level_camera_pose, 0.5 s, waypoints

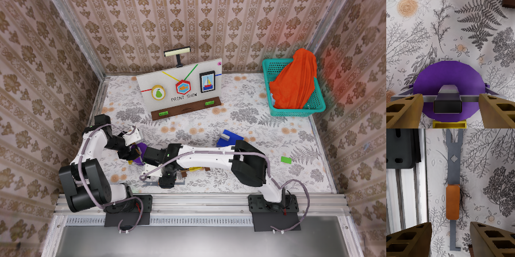R -137 882 256, -24 97 -7, -2 7 100, 37. L -278 864 392, 45 87 20, 42 -1 -91, 54. Camera 949, -2 87 49, 100 3 0
R466720314476597493498507600037 L431716348545587520542499409054

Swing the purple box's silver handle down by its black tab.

R466720314476597493498507600038 L431716349545587521542500409054
